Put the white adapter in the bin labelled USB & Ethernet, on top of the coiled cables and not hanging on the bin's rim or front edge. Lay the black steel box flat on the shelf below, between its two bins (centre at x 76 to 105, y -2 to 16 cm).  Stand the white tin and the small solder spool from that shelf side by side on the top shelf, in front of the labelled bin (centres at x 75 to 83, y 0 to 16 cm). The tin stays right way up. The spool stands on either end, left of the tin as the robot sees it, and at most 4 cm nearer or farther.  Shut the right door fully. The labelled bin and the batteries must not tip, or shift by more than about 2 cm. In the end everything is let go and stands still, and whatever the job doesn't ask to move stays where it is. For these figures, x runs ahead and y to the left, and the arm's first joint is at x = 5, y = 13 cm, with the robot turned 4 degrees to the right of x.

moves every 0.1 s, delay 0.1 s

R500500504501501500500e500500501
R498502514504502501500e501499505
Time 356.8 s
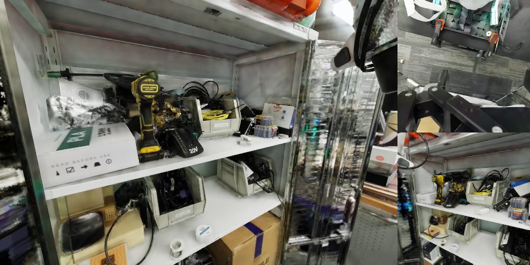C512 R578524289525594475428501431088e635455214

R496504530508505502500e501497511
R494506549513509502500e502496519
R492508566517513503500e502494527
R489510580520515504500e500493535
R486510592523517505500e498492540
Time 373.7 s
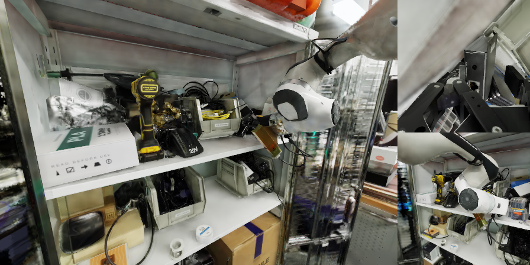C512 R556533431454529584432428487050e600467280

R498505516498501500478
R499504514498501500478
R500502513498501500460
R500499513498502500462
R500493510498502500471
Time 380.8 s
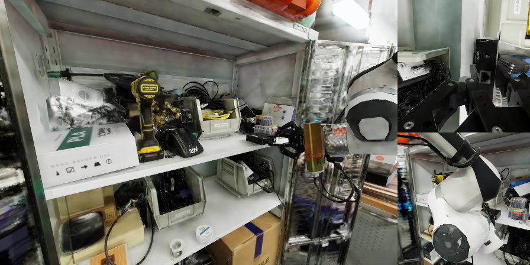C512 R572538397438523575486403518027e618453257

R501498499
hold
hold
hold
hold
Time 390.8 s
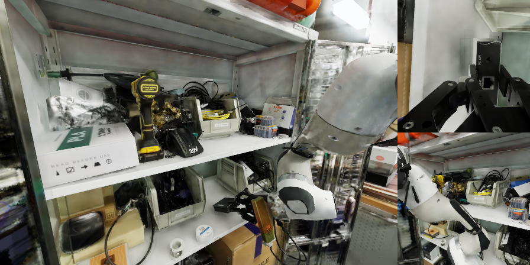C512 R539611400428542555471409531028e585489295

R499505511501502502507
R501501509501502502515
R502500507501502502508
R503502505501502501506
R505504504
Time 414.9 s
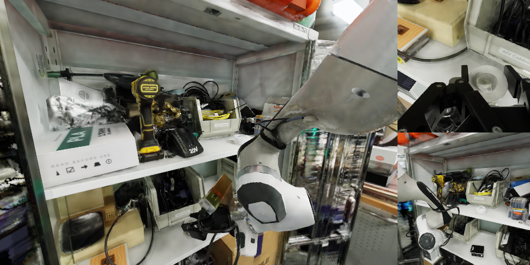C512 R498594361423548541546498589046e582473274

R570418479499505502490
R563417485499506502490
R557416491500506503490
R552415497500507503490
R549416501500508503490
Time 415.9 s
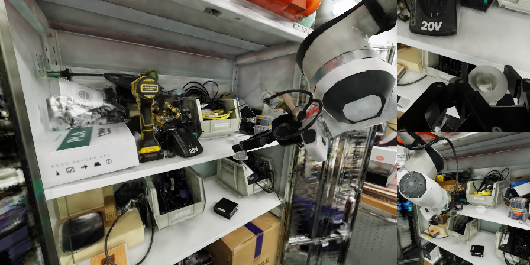C512 R534536368432548555562498578046e618451247

R493477539499510501490
R473500552498511501490
R459518564498511500490
R457535561498509499490
R460546554498507499490
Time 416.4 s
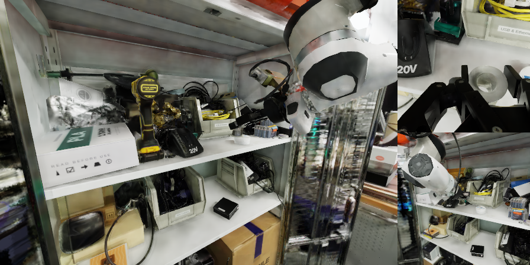C512 R533523383438545564572500569046e614453251

R473542539499504498490
R485532526
R493517516
R496507509
R498506504502500500514
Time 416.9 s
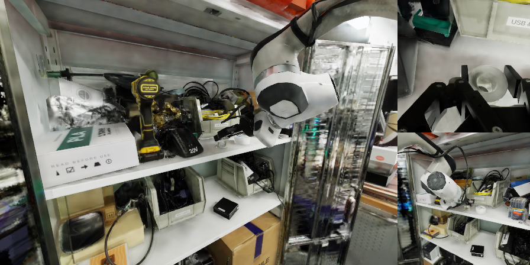C512 R524536395442548566575501566046e599459263

R498506501
R498505501501499500517
R498504501501499500512
R498504501
R499504500
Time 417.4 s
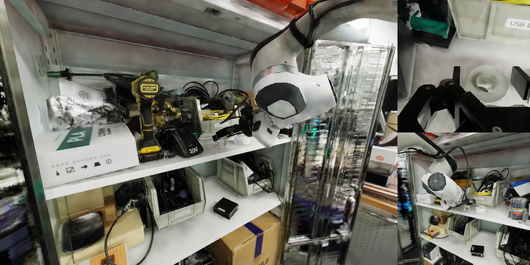C512 R524536396442548566576500565063e598459264

R499504500
R499504500
R499504500
R498504500
R498503499
R498501500
hold
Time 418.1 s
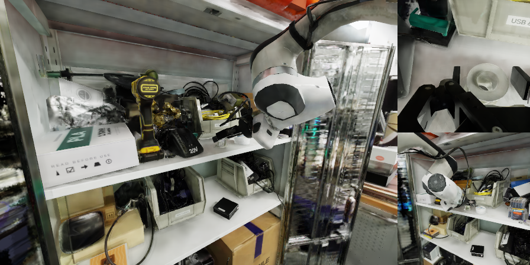C512 R524537396442548566575500566063e598459264

hold
hold
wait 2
R507488491
R514476483
R526465474501499499500
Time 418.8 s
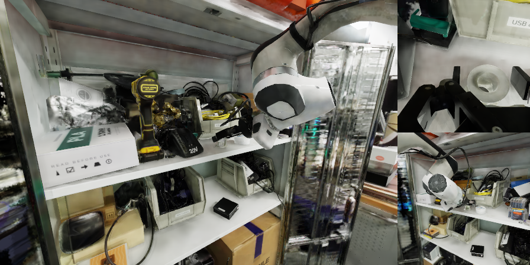C512 R524536396442547566575500566063e599459263

R538459465501497498500
R556459455503493496500
R570463447505489493500
R578464447507487490500
R579463447508485487500
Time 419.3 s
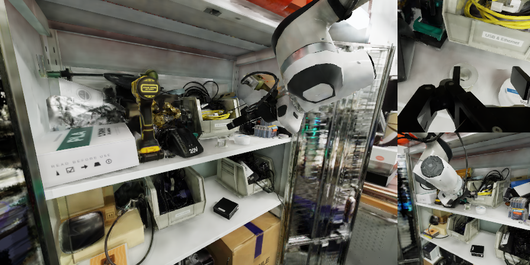C512 R538522390441546566570489570063e612454253

R576458454511485482493
R572455461513486478493
R568451470515488474488
R566449477517490471494
R564448483519492469489
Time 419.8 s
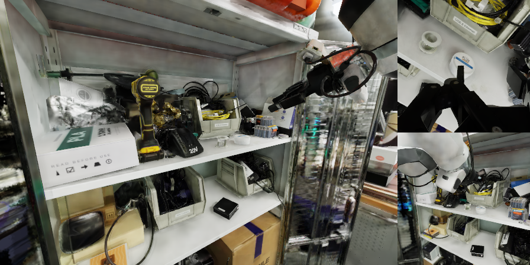C512 R567503383444550566551458575052e632451234

R564448487519493467494
R563448491519493466488
R563447494519492465492
R563445499519491463488
R563445504518490461494
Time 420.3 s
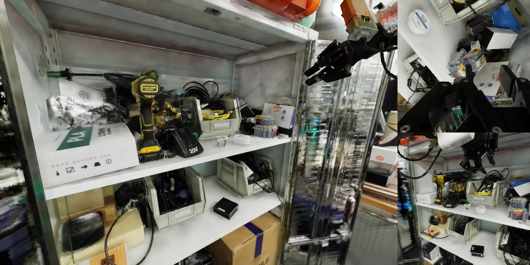C512 R592482382460552575520425563037e635453220

R564446511516490459490
R564447516515489457494
R564448522513489454490
R563449529511489451494
R563450536509490449490
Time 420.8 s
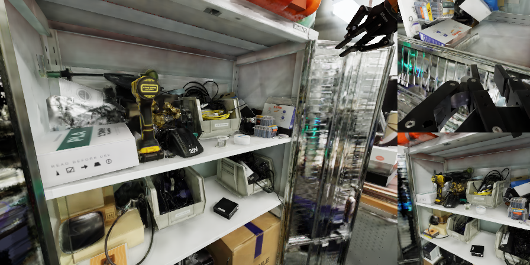C512 R617461385476551583470415544022e636454219

R563450541508490447495
R563450544507490446491
R562449546507490446495
R560448546507490447489
R558447546506490447493
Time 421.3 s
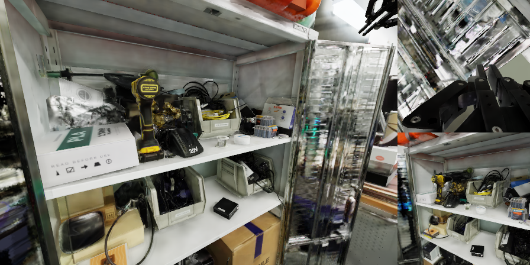C512 R642444397497549587420447527010e634452231

R549452549505491452491
R541457553505493458500
R521471561503495470500
R506481569502497479500
R495493571501500486500
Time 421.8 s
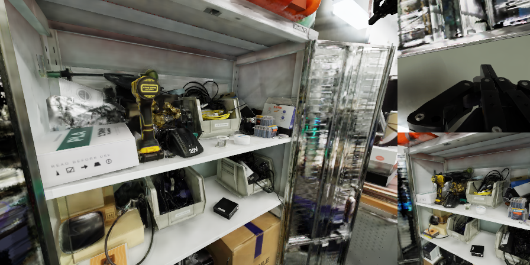C512 R659431411509543590402488516000e631452247

R490502571499501490500
R492511563497502493500
R498517555496502495500
R504511537497503496500
R507504522498502497500
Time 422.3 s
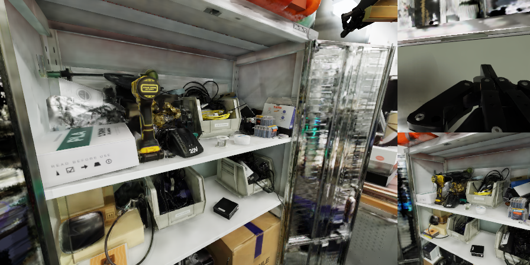C512 R654435435511543589401497513000e621460273

R508497509
R508493502
R509493499
R508495499
R507498500
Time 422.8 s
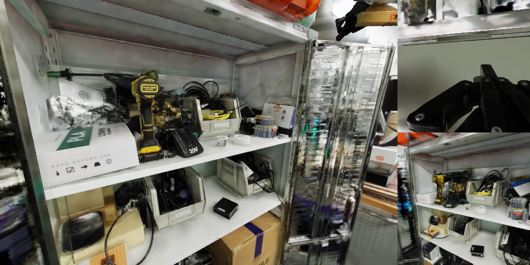C512 R655436438513544589401500514000e620463280

R504500502
R501501502
R499501502
hold
hold
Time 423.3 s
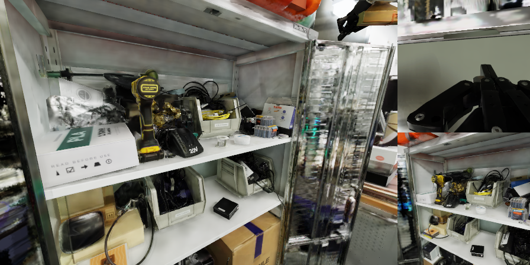C512 R656436439513544589401500515000e621464281

hold
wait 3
R500510503497501501500
R499520506494500501500
R499530508492501501500
R499534510491501501500
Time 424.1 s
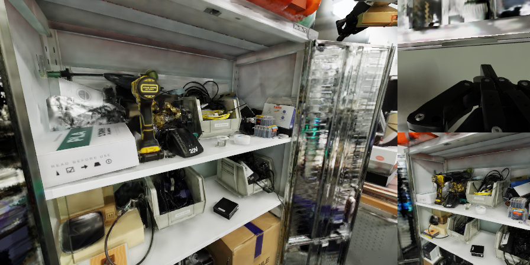C512 R656439439512548587401500514000e621464281

R499534508491501501500
R499531506491501502500
R501524500492501502500
R503522494492502502500
R505521489491502502500
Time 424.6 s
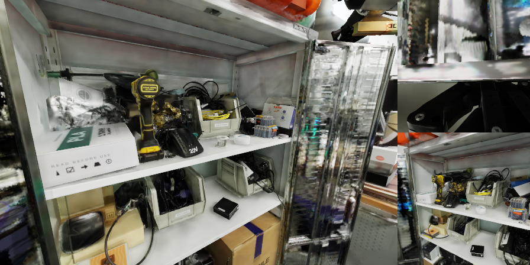C512 R656448441512556582401501514000e621466284

R507521485490503503500
R511521477488503503500
R513521470487504503500
R515521460484505503500
R517521452483505503500
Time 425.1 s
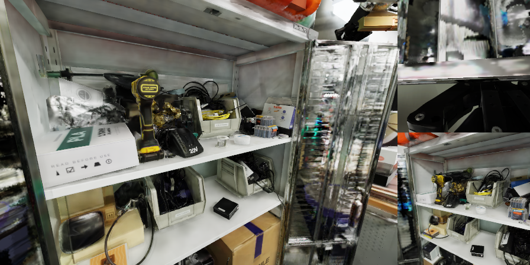C512 R656448436511561578401500514000e622466283

R516519444482507504500
R514517438483508506500
R507515434484509508500
R501514432486509509500
R493514431487507509500
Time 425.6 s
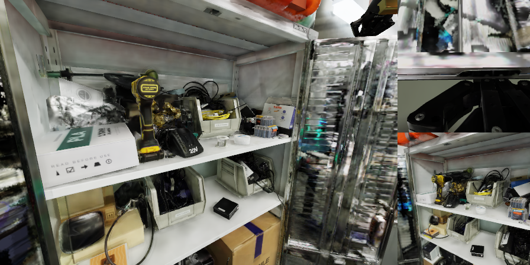C512 R661449422514573568402499521000e623462277

R487513433490505508500
R480516433490504508500
R474518434491503508500
R467519436491502508500
R461519438492501508500
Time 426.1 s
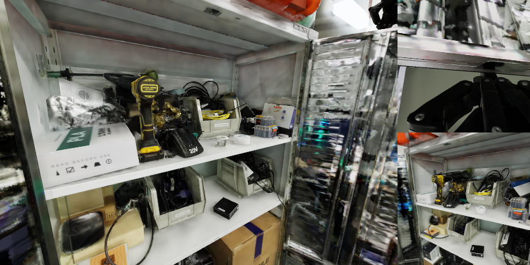C512 R658447400515580558405495531000e626454259

R455519441493499507500
R451519445494497506500
R447518450496494504500
R445518454498492503500
R442518459499491502500
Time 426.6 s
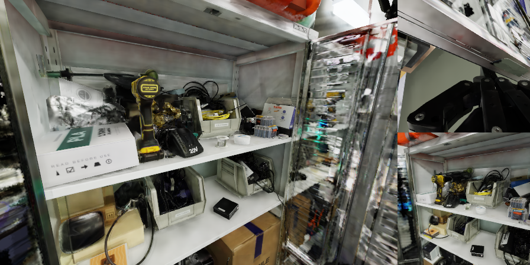C512 R646447384511583554406491532000e631451244

R440518463500491501500
R437517469501490500500
R436516474502489500500
R435516482504487500500
R435515489506486499500
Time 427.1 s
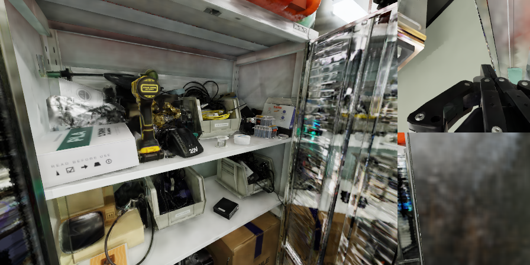C512 R625448373504583556403490521000e635452232

R436514497508485499500
R437513501508485499500
R437512506509484498500
R437512510509482498500
R438511515510481496500
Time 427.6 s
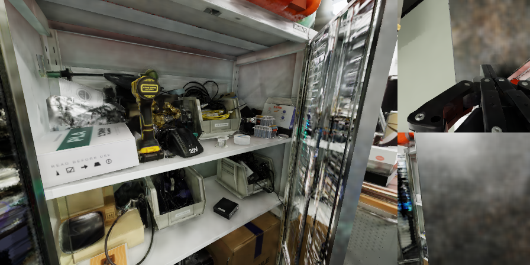C512 R605449374496578562401490505000e637452230

R439511518510480496500
R443510522510481496500
R446510526509482496500
R453510527508484497500
R458510526507486497500
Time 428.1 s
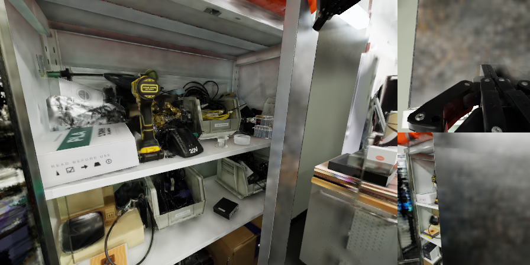C512 R588449380486572568401495485000e636452233

R465509524506488498500
R470507521505490498500
R474504520504491499500
R476502519504492499500
R481501515504494499500
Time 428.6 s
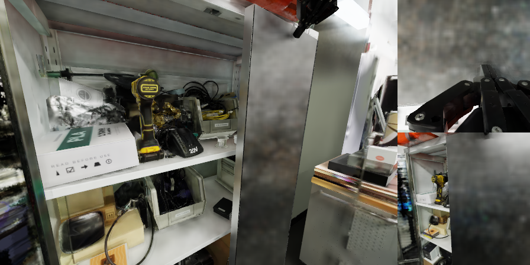C512 R580452387481569570403498476000e634451238

R484501511503495499500
R487502507502496499500
R489502505502496499500
R490502503502497500500
R490502503502497500500
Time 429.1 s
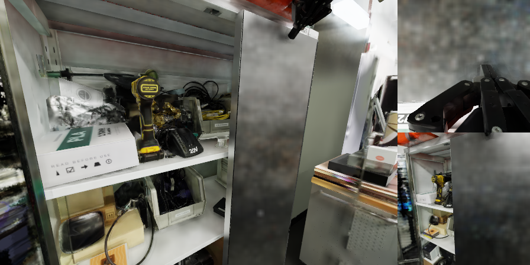C512 R577451390479568570404499473000e632451240

R491503502501497500500
R491503502
R491503502
R491503502
R491503502
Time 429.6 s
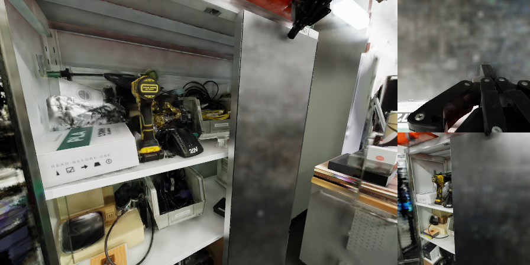C512 R577451390479568570404500471000e633451240

R498500492
R504497481
R510495472501499500521
R515494465501499500521
R519497459500499499538
R521500457499500499529
R521502457499500499540
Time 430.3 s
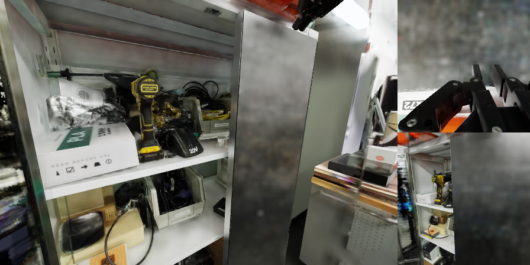C512 R580447384477566572405499470024e637452236

R521503458499501499532
R515506467498501499523
R510509476498502499514
R506511484499502499506
R503512489499502498500
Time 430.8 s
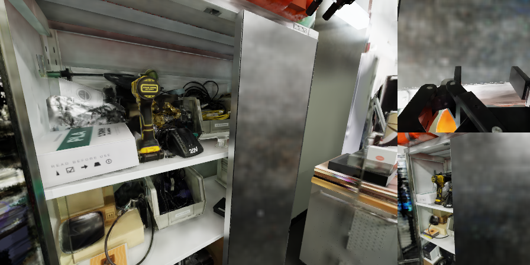C512 R585444375475566571405498468060e644454229

R503511490499502498500
R503509491499502498500
R503507491
R503504493
R502502495
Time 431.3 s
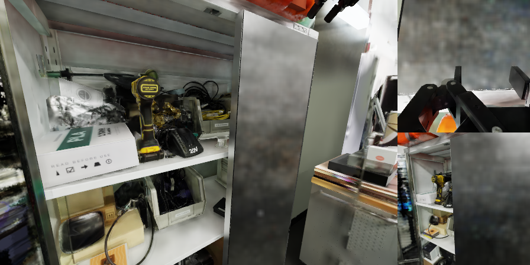C512 R586447373477567571405500470060e644454228

R501501498
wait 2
R499500502
R499499502
R499499502
R499499502
R499499502
R499499502
R499499502
R499499502
R500499502
R500499502
R500498502
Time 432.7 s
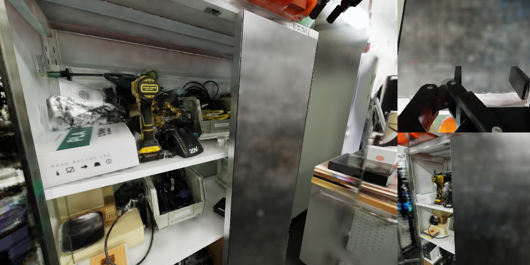C512 R586447372478567571405500470060e645454227

R500498502
R500498501
hold
hold
hold
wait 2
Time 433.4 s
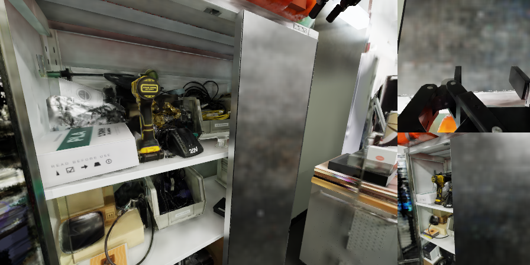C512 R586447373478567571405500470060e645454227

hold
hold
hold
hold
hold
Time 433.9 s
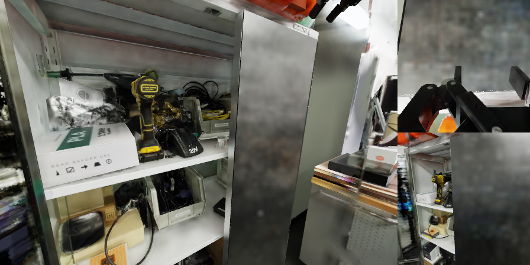C512 R586447373478567571405500470060e645454227

hold
hold
hold
hold
hold
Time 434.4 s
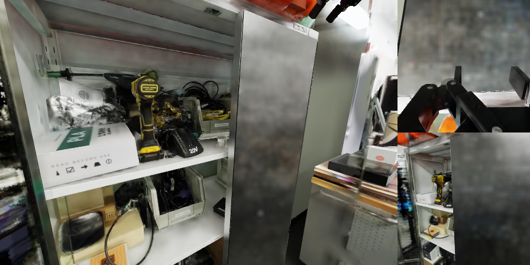C512 R586447373478567571405500470060e645454227

done
